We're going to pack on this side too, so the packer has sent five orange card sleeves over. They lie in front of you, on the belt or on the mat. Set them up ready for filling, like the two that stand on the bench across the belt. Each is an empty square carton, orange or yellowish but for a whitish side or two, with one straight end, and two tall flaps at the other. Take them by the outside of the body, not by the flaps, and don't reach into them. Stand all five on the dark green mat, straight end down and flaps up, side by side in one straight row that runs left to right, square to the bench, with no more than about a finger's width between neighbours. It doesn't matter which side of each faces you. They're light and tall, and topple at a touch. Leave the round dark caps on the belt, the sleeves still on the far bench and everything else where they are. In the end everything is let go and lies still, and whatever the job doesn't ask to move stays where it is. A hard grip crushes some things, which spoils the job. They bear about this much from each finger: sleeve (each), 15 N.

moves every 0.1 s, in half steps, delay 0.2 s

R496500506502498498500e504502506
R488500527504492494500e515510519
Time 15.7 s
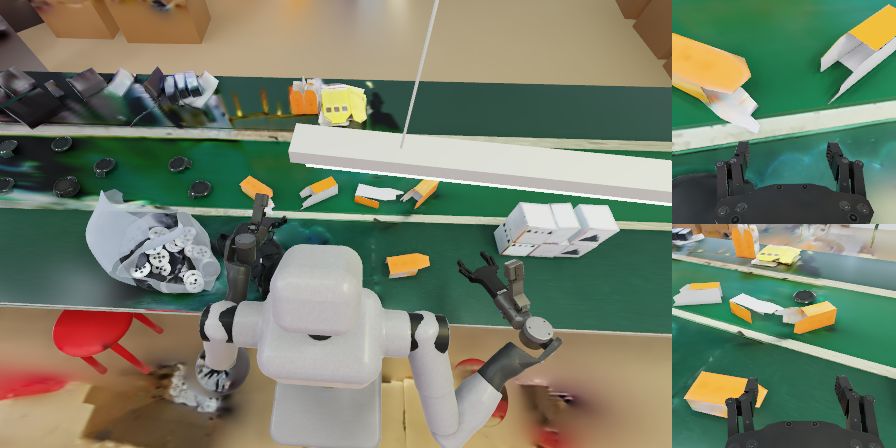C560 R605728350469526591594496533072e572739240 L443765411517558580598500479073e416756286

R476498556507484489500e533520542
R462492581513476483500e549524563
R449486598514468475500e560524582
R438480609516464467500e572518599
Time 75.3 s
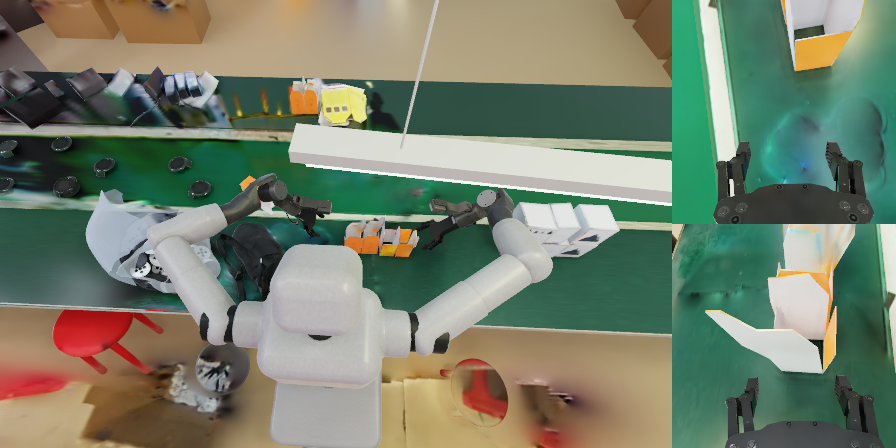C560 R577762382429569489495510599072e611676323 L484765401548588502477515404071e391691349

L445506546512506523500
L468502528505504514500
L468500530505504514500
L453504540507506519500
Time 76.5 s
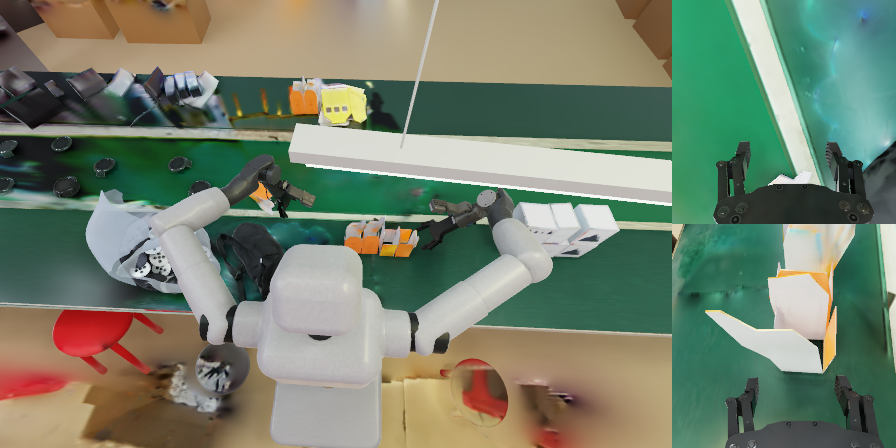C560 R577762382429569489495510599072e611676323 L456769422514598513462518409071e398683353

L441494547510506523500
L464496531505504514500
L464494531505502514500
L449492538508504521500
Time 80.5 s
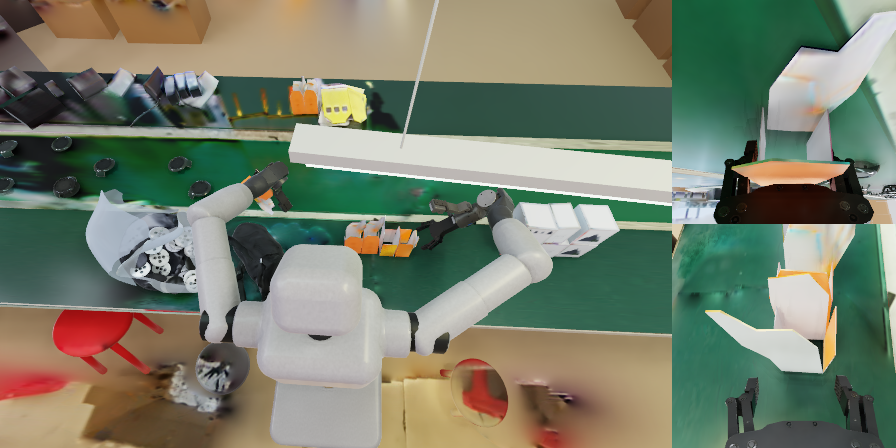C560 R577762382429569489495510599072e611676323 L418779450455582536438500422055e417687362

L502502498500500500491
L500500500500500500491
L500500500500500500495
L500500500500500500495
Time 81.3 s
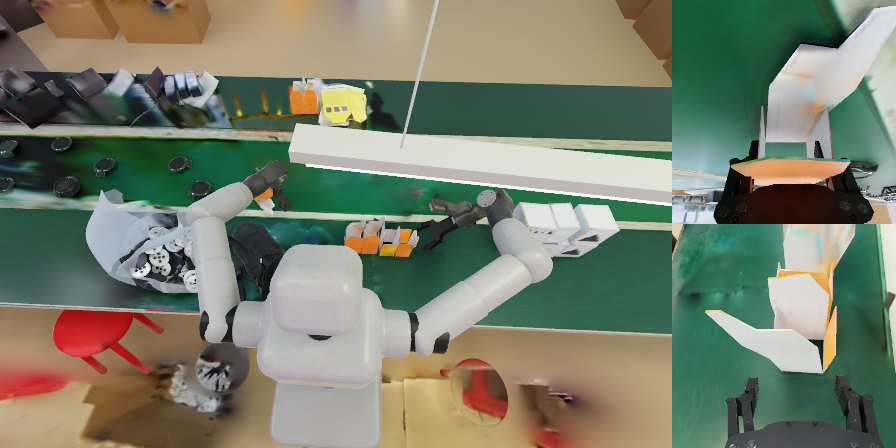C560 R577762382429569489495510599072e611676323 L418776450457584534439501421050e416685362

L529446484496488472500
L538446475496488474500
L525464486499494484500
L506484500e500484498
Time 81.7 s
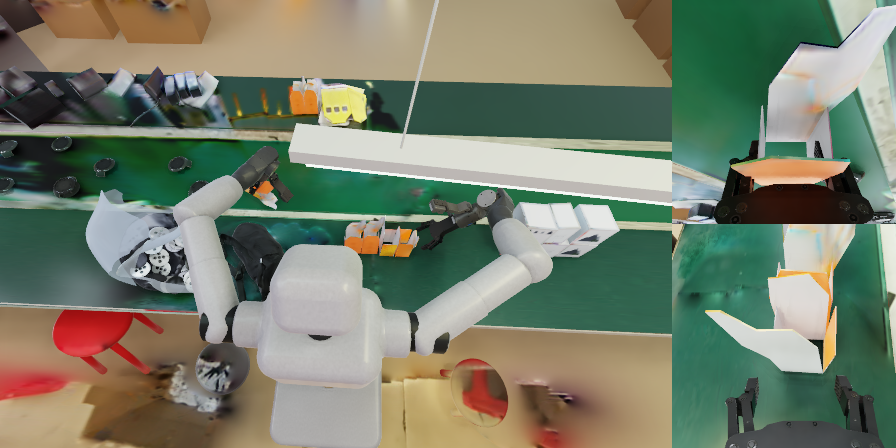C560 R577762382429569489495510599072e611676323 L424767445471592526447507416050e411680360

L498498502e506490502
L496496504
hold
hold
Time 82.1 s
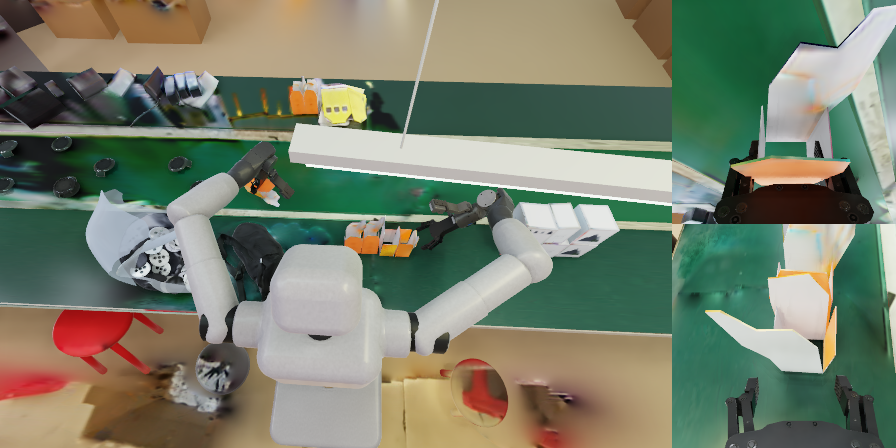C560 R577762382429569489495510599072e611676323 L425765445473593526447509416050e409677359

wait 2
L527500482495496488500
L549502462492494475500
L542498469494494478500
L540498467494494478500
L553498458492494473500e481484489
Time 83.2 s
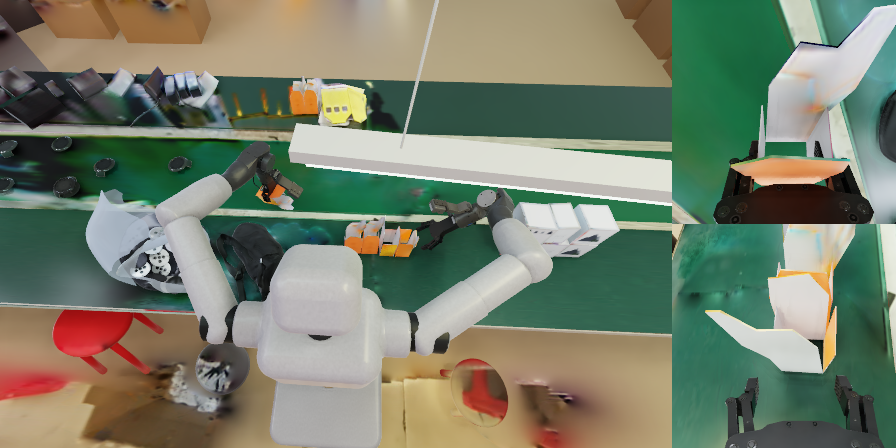C560 R577762382429569489495510599072e611676323 L443765432502599516459515410050e403675355

L545498463492494479500
L553498456492494477500
L549498456492494477500e481496487
L549498456490494479500e483496489
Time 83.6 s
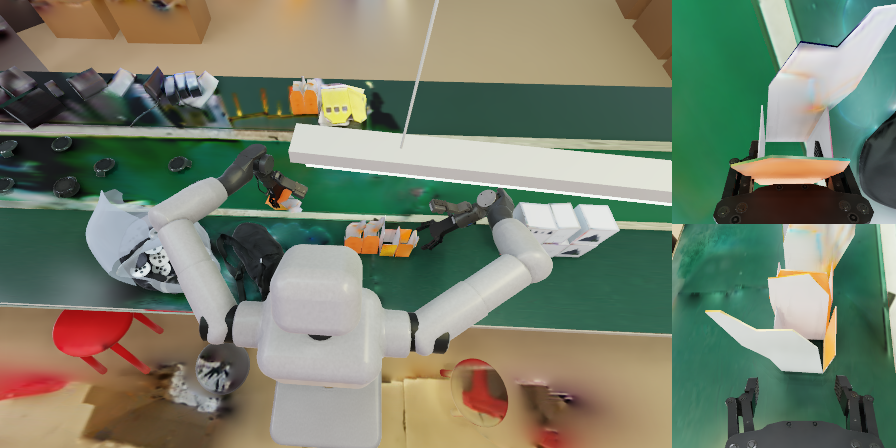C560 R577762382429569489495510599072e611676323 L454764424518598511465516408050e399675353

L547496456491494481500
L555496456492494477500
L555500452490494477500
L554500450490494479500
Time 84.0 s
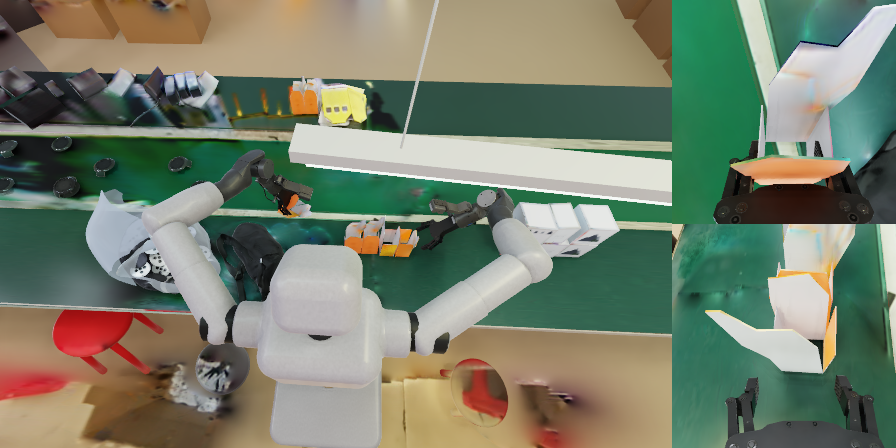C560 R577762382429569489495510599072e611676323 L465762415533594506472516405050e395677351

L555500452490494479500
L532502470493496486500
L532504470493496486500
L547500460493494481500
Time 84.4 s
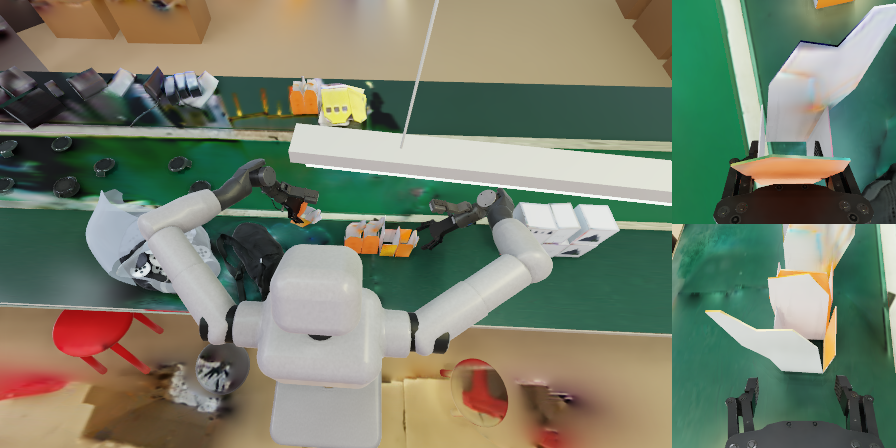C560 R577762382429569489495510599072e611676323 L473762408544590502477514404050e392679349

L556502450490494479500
L532504468493496486500
L532506468493496486500
L547504462490494479500
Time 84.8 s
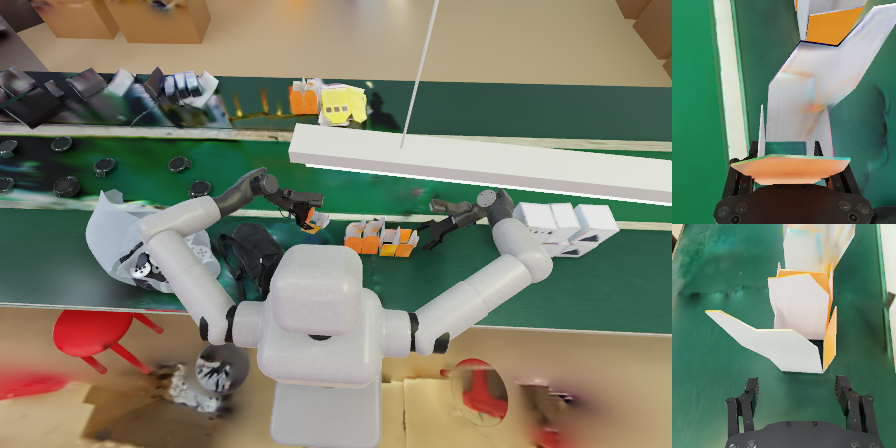C560 R577762382429569489495510599072e611676323 L483762400556583500483512402050e390683348

L549506454488494479500
L545510459488492477500
L545510463488494475500
L536512467489494481500
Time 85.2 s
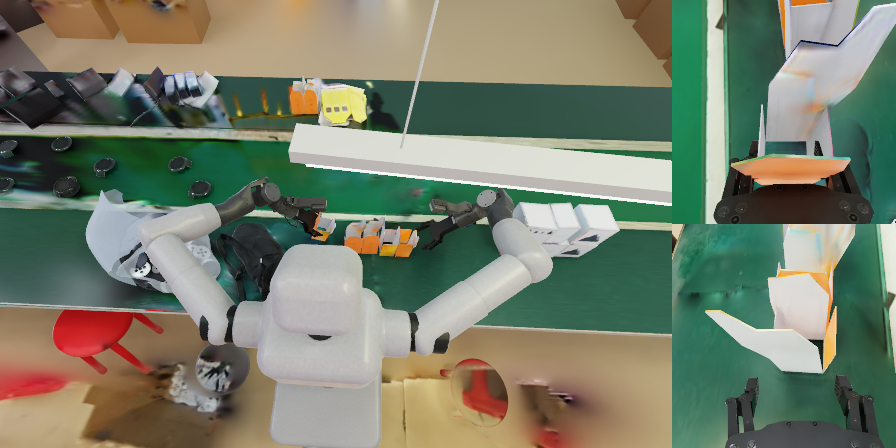C560 R577762382429569489495510599072e611676323 L492762393568574498489508401050e389687347

L528514476489492481500
L525516482488494479500
L517520487491494483500
L510514493493494488500
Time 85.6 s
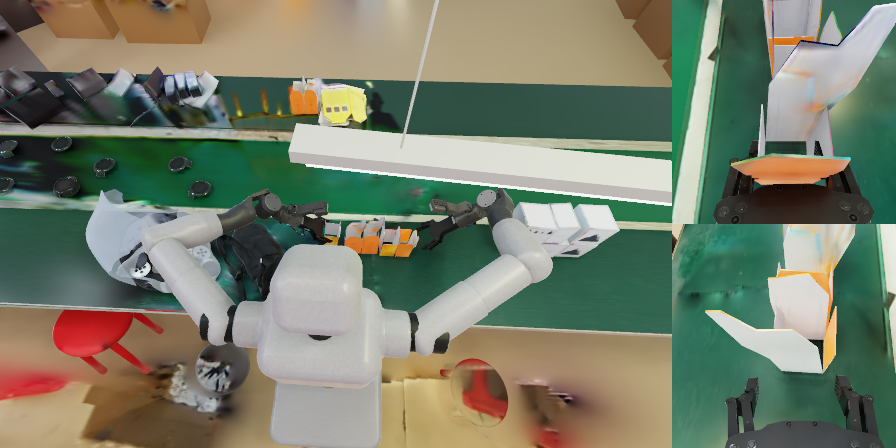C560 R577762382429569489495510599072e611676323 L499764388578562496494501400050e388693346

L508512493496498494500
L506514500
L508514497
L508516497
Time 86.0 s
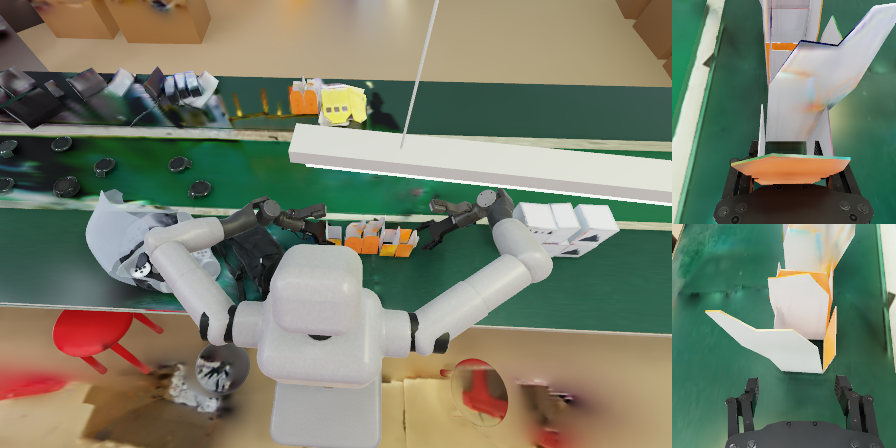C560 R577762382429569489495510599072e611676323 L501767388582557496496499400050e388696345

L506516498
L504514498
L502508498
L500504498
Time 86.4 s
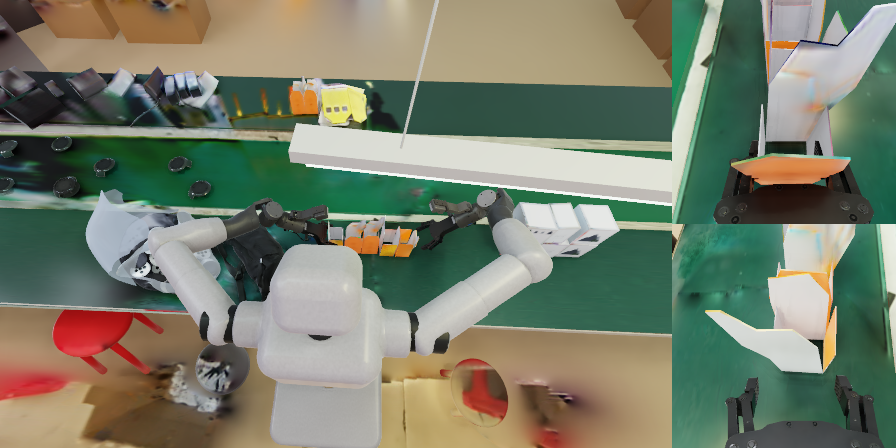C560 R577762382429569489495510599072e611676323 L503769387582557496496499400050e389697346

L500504498
L500504498
hold
hold
hold
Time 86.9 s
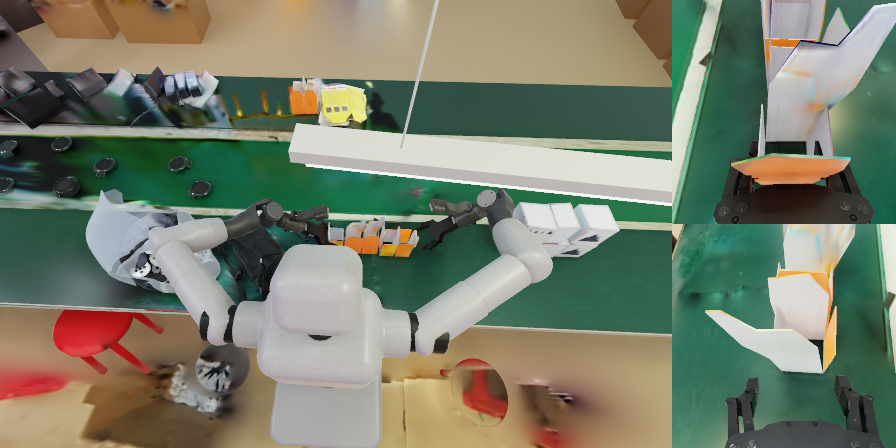C560 R577762382429569489495510599072e611676323 L503769387582557496496499400050e389697346

L500500500500500500522
L500500500500500500522
L500500500500500500515
hold
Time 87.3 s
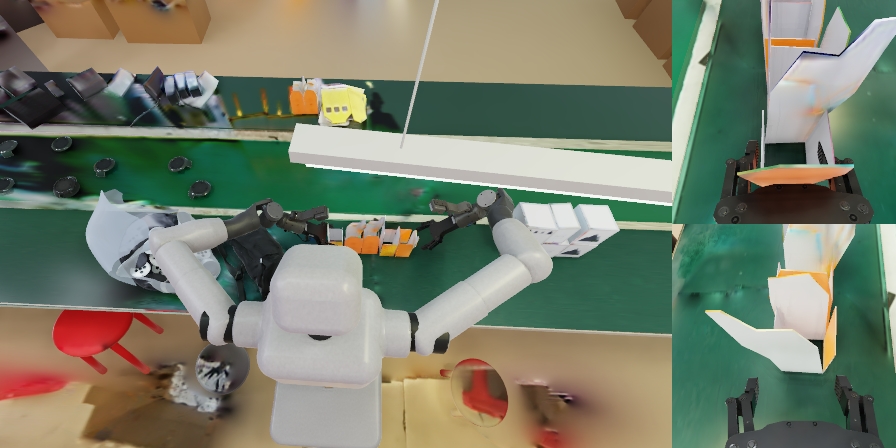C560 R577762382429569489495510599072e611676323 L503769387582557496496499400069e389698346

hold
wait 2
L486488501
L470478500
L460468503
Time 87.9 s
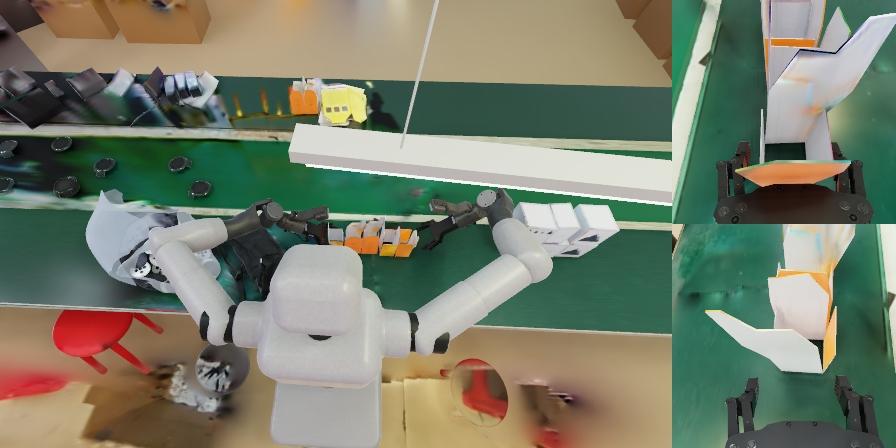C560 R577762382429569489495510599072e611676323 L502769387582557496496498400071e388697345

L458464505
L452460506
L448454506
L468470506
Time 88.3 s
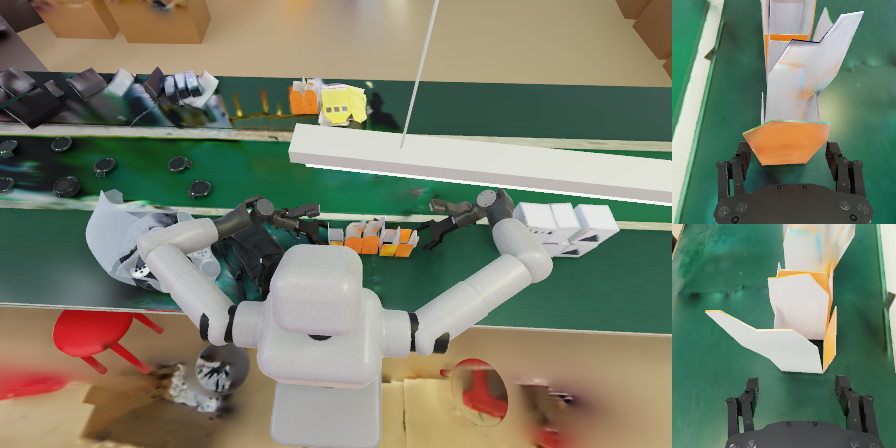C560 R577762382429569489495510599072e611676323 L493763387582558495496498400071e384694342

L492486505
L500494500
L500496500
L500496502
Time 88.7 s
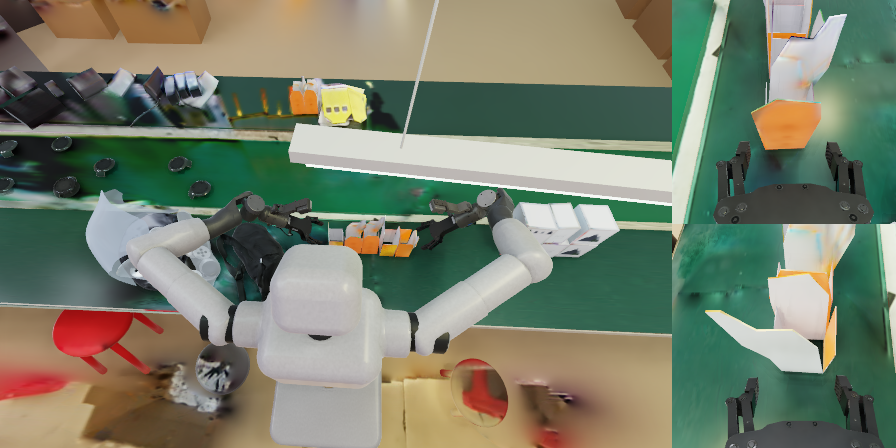C560 R577762382429569489495510599072e611676323 L489759388582557496496499400071e381692338

L500496502
hold
hold
hold
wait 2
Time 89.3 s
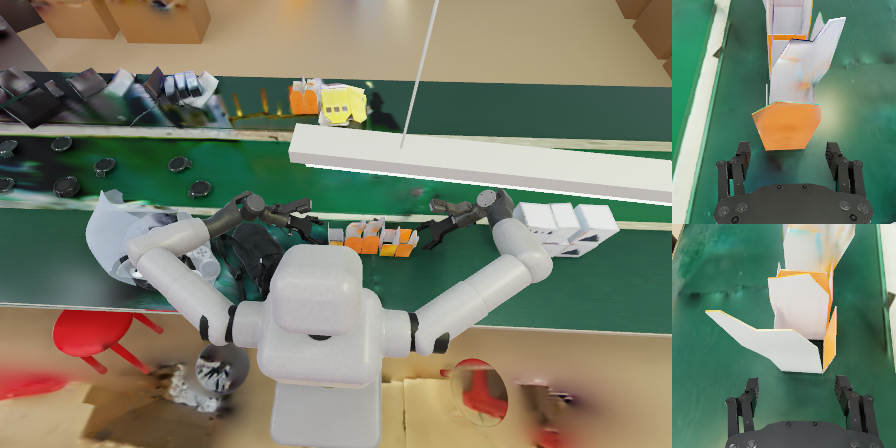C560 R577762382429569489495510599072e611676323 L489759388582557496496499400071e381692338

hold
hold
hold
hold
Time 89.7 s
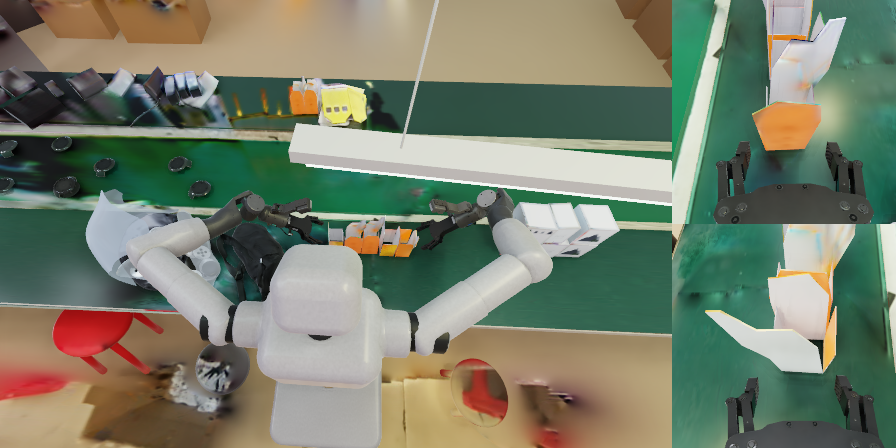C560 R577762382429569489495510599072e611676323 L489759388582557496496499400071e381692338

hold
hold
hold
hold
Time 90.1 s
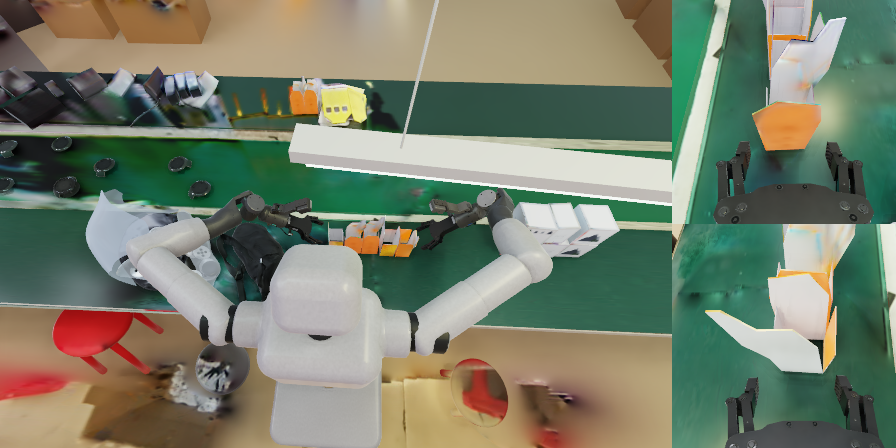C560 R577762382429569489495510599072e611676323 L489759388582557496496499400071e381692338

hold
hold
hold
hold
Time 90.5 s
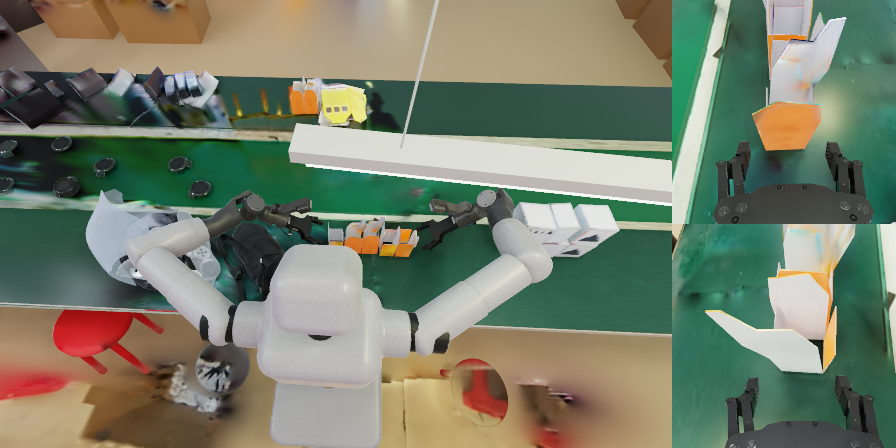C560 R577762382429569489495510599072e611676323 L489759388582557496496499400071e381692338

done
